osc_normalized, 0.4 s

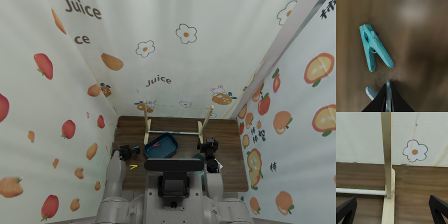R 450 -234 159, 94 2 -34, 3 -100 1, 89. L 389 325 22, 32 -6 -94, -94 -18 -31, 6. Camera 45 13 1304, 47 2 -88, 2 -100 -1

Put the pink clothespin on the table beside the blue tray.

[0.000, 0.000, 0.000, 0.000, 0.000, 0.000, -0.97, 0.041, -0.290, 0.255, 0.153, 0.027, 0.024, 0.57]
